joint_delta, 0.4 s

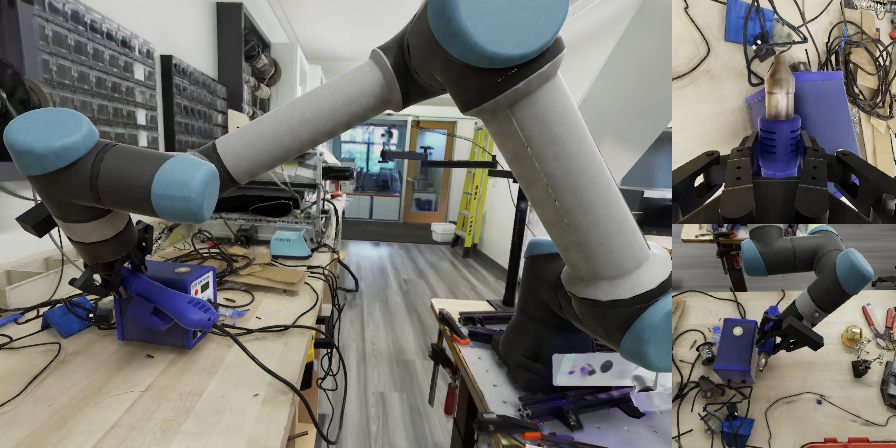R joints -174 -52 81 -128 -129 17, 733 63 149, 19 -61 -77, -30 -78 54, 35. Camera 369 570 362, 4 -98 -19, -100 -5 4

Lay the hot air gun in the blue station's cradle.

R498520490488500498465
